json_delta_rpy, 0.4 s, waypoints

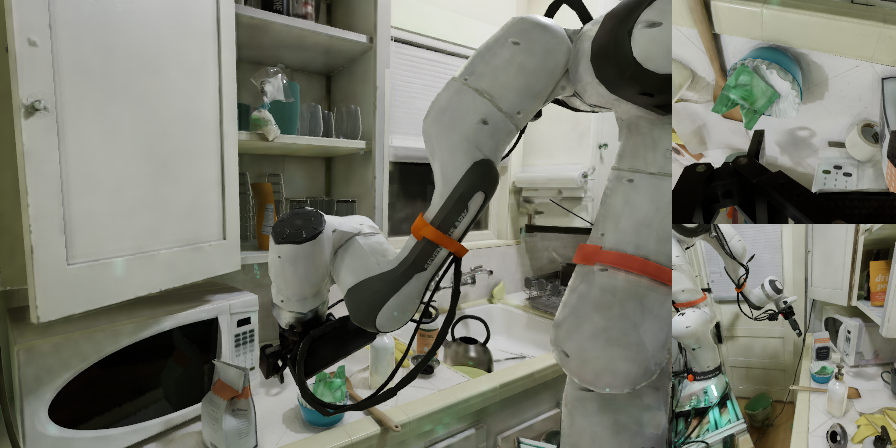R 470 -11 191, 26 -49 -83, 58 77 -27, 88. Camera 154 563 519, 39 -91 -9, -92 -40 0

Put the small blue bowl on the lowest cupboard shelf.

{"arm": {"position": {"x": 38.5, "y": -54.4, "z": -48.5}, "rotation": {"roll": 0.1, "pitch": -5.0, "yaw": -3.8}}}
